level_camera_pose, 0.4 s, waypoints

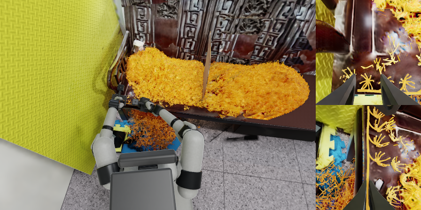R -168 1213 673, -66 66 37, 17 -34 92, 4. L -288 1181 716, 1 75 66, 98 13 -17, 33. Camera 1227, -1 88 48, 100 2 0
R458803418434566537517466592004 L428795429501575566598513483033

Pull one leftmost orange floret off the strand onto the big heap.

R459803418434566536516465592000 L428795429501576565598513484033
